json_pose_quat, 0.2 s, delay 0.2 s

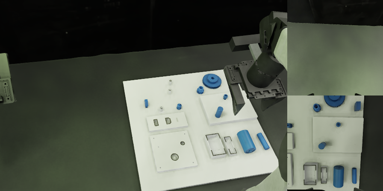R 249 -343 140, 23 -1 -97, -1 -100 0, 73. L 332 253 215, 70 1 -72, 2 -100 0, 73. Camera -107 12 714, 61 -14 -78, -20 -98 2
{"right": {"position": [0.249, -0.343, 0.140], "rotation": [0.003, 0.993, -0.007, 0.116], "gripper": 0.073}, "left": {"position": [0.332, 0.253, 0.215], "rotation": [0.004, -0.927, -0.007, -0.376], "gripper": 0.073}}

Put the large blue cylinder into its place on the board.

{"right": {"position": [0.227, -0.354, 0.123], "rotation": [0.001, 0.999, -0.005, 0.054]}}
